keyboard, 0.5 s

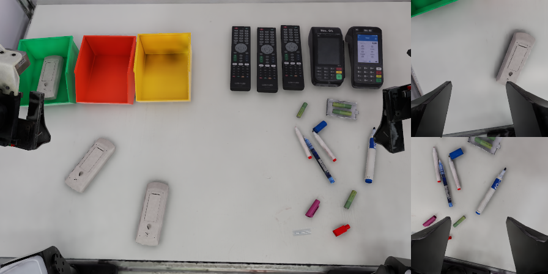R 322 528 250, -14 83 54, 97 0 24, 74. L -365 551 274, 9 86 51, 97 4 -23, 74. Camera 703, -3 91 42, 100 4 0

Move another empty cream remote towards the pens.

L> d34 f49 s26 i6 e9 j2 z4
